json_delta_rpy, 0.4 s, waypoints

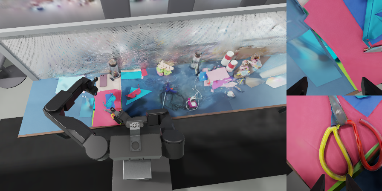R 318 173 80, 36 42 -84, 77 -64 1, 24. L 501 374 184, 0 0 -100, -50 -87 0, 64. Camera -165 -48 1314, 48 0 -88, -4 -100 -2

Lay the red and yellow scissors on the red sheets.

{"right": {"position": {"x": 0.9, "y": -27.7, "z": 42.9}, "rotation": {"roll": 1.4, "pitch": -1.2, "yaw": 0.8}}, "left": {"position": {"x": 0.1, "y": 0.2, "z": 0.0}, "rotation": {"roll": 0.1, "pitch": 0.0, "yaw": 0.1}}}
